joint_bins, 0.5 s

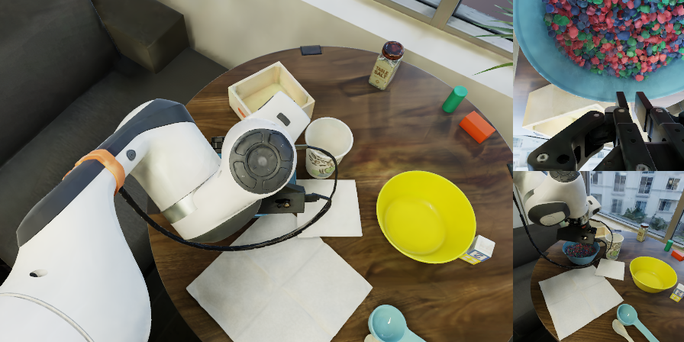R joints -10 8 26 -120 33 155 -56, 649 206 89, 39 41 -83, -69 73 3, 15. Camera 353 -57 742, 35 29 -89, 65 -76 1

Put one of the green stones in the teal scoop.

125 129 131 123 146 131 106 45
